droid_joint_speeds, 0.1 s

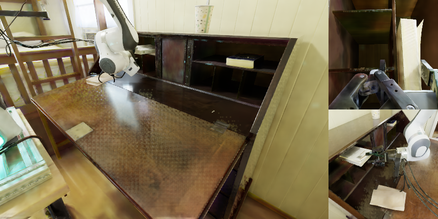R joints 4 28 -3 -128 147 109 -75, 687 135 127, 85 53 -2, 3 -1 100, 50. Camera 67 -669 284, 65 60 -47, 68 -73 0

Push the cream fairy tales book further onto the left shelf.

[0.00, -0.07, 0.00, -0.14, 0.00, -0.05, -0.04, 0.40]
